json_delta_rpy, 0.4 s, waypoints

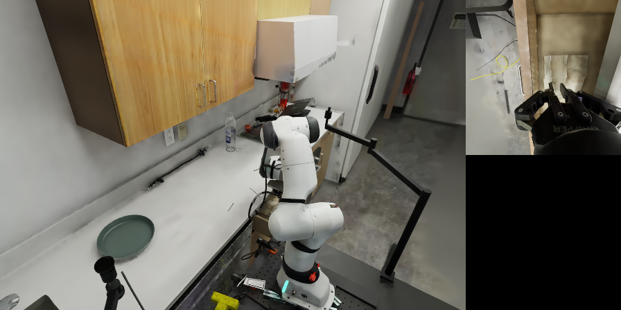R 281 -465 122, 0 0 -100, 100 1 0, 23. Camera -177 670 1145, 50 -70 -51, -81 -58 0

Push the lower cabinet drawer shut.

{"arm": {"position": {"x": -2.1, "y": 1.0, "z": 0.0}, "grip": 0.25}}
